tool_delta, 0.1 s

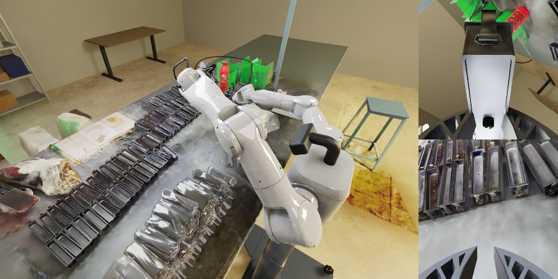R 46 716 1135, -74 60 30, 56 32 76, 15. L -13 385 948, 19 22 96, -73 68 -1, 28. Camera 819, 0 65 76, 100 0 0

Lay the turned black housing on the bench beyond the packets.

R502562498474498485501 L500500500500500500472
